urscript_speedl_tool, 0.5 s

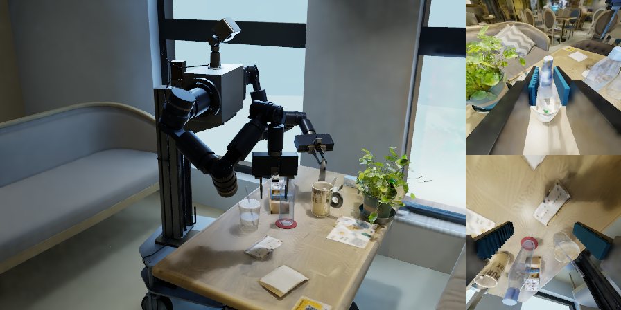R 148 686 1457, 0 100 0, -100 0 0, 83. L 381 667 1753, 17 37 -92, -98 0 -18, 19. Base. Camera 899, 0 34 94, 100 0 0

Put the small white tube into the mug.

speedl(in_tool([0.000, 0.000, 0.000, 0.00, 0.00, 0.00]), a=5) # right
rq_move(26) # right
speedl(in_tool([-0.075, -0.001, 0.005, 0.01, 0.18, 0.01]), a=5) # left
rq_move(216) # left
set_base([0.000, 0.000, -0.001])
